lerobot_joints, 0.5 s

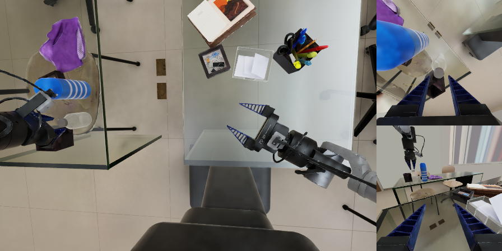R joints -19 -50 79 -85 -33 -47 -95, 245 -31 71, 47 88 1, 88 -47 -1, 75. L joints -40 111 -68 -103 104 51 128, 233 513 145, 0 1 -100, -67 -74 0, 50. Camera 306 -1 757, -13 17 -98, -3 -99 -16
{"right_j1.pos": -18.5, "right_j2.pos": -49.7, "right_j3.pos": 78.9, "right_j4.pos": -85.5, "right_j5.pos": -33.5, "right_j6.pos": -47.4, "right_j7.pos": -95.5, "right_grip.pos": 72, "left_j1.pos": -39.7, "left_j2.pos": 111.3, "left_j3.pos": -67.8, "left_j4.pos": -103.0, "left_j5.pos": 103.9, "left_j6.pos": 51.3, "left_j7.pos": 127.6, "left_grip.pos": 48}

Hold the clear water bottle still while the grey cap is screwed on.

{"right_j1.pos": -18.5, "right_j2.pos": -49.7, "right_j3.pos": 78.9, "right_j4.pos": -85.5, "right_j5.pos": -33.5, "right_j6.pos": -47.4, "right_j7.pos": -95.5, "right_grip.pos": 74, "left_j1.pos": -42.5, "left_j2.pos": 119.9, "left_j3.pos": -62.9, "left_j4.pos": -105.6, "left_j5.pos": 111.3, "left_j6.pos": 59.0, "left_j7.pos": 131.7, "left_grip.pos": 49}
